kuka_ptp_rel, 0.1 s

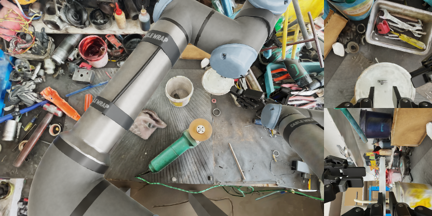R joints -98 -117 -115 -129 203 -90, 551 -267 145, 51 86 0, -1 0 -100, 13. L joints -121 -134 -48 -88 88 24, 600 -223 194, -2 -3 -100, -82 -57 4, 29. Camera 305 -19 793, 26 1 -97, 3 -100 0

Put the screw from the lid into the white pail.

R: GRIP(0.1)
L: PTP_REL {A1 0.08, A2 -0.25, A3 -0.57, A4 0.72, A5 -0.32, A6 0.45}
